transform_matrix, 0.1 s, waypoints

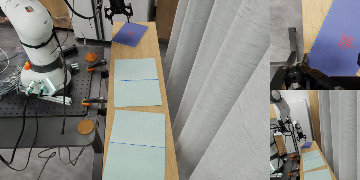R 289 367 96, 9 0 -100, 100 -1 9, 87. Camera 340 -615 748, 2 62 -79, 100 -3 0
matrix: 0.009 0.996 0.088 0.289 1.000 -0.008 -0.004 0.367 -0.003 0.088 -0.996 0.096; gripper: 0.087

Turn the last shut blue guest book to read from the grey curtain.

matrix: 0.016 0.996 0.089 0.289 1.000 -0.016 0.003 0.367 0.005 0.089 -0.996 0.094
